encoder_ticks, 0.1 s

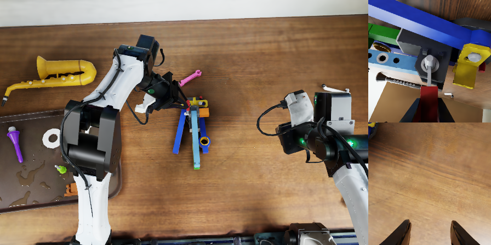R joints -2 64 51 -49 -8 -13, 273 -229 174, 47 13 -87, 27 -96 0, 35. L joints -16 131 104 -63 45 -112, 394 20 92, -19 -68 -70, 96 1 -27, 14. Camera 27 35 890, 36 -1 -93, -4 -100 0
2030,2771,2632,1486,1955,1902,35,1869,3533,3237,1328,2564,775,14

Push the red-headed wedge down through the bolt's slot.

2030,2771,2632,1486,1955,1902,35,1882,3477,3128,1435,2576,762,0
